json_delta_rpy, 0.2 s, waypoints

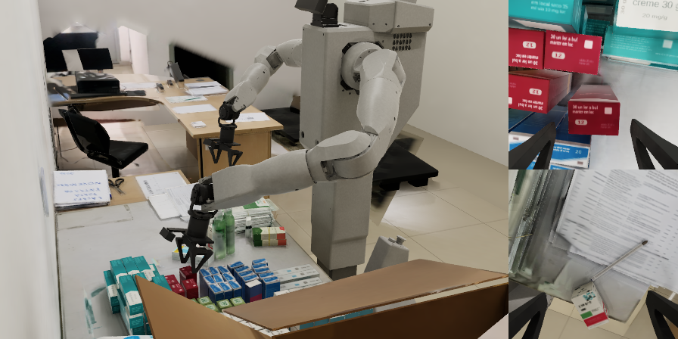R 359 -324 181, 16 7 -98, 42 -91 0, 89. L 657 316 122, 28 9 -96, 19 -98 -4, 68. Camera 960 1702 925, -32 -88 -34, -94 34 0

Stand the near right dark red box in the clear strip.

{"right": {"position": {"x": 0.1, "y": 0.0, "z": 0.1}, "rotation": {"roll": 0.3, "pitch": 0.1, "yaw": 0.0}}, "left": {"position": {"x": -1.2, "y": 0.8, "z": -16.7}, "rotation": {"roll": 0.3, "pitch": 0.3, "yaw": -0.4}}}
